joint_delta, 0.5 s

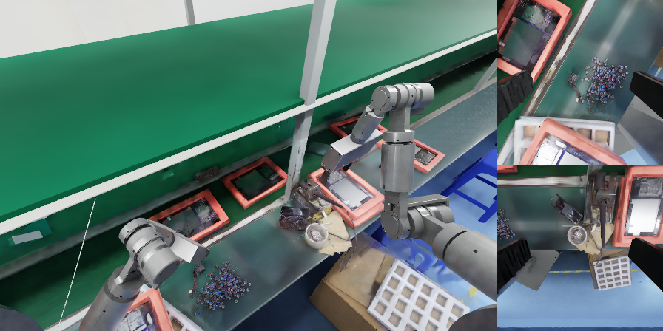R joints 149 -80 -92 -85 4 138 -19, 577 -285 394, 12 8 -99, 54 -84 0, 96. L joints 77 107 -53 -108 21 113 -17, 392 171 260, 33 -17 -93, -46 -89 0, 96. Torso joints 191. Base. Camera 61 0 969, 69 0 -72, 0 -100 1

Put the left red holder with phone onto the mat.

R500500501500499499499500 L500500499499501501501499 T465
